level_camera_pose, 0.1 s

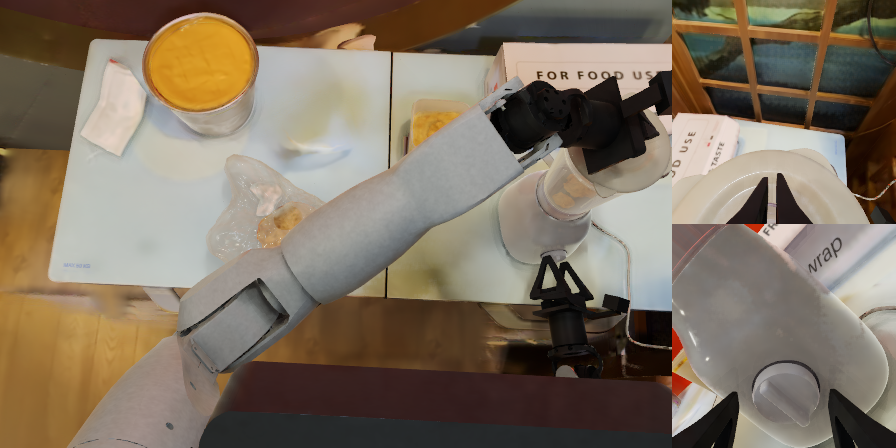R 390 1073 224, -4 9 99, 72 70 -4, 55. L 402 736 328, 88 46 11, 12 1 -99, 5. Camera 1150, 0 96 27, 100 0 0
R598768306496509599572570496055 L600684332588546511512501401005

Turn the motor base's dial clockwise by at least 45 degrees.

R597769307496510599572570496035 L600684332588546511512501401007
